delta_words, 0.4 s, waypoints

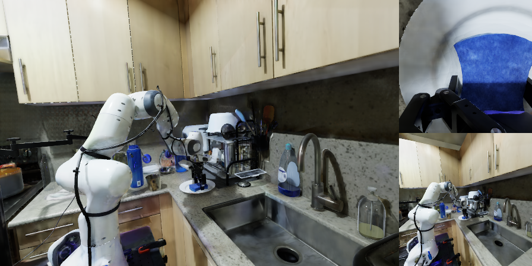R -31 466 1147, 1 100 0, -47 0 89, 73. Camera 632, -1 11 99, 100 6 0

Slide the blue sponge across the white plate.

R right 4 up 9 near 25 cw 1 close 1
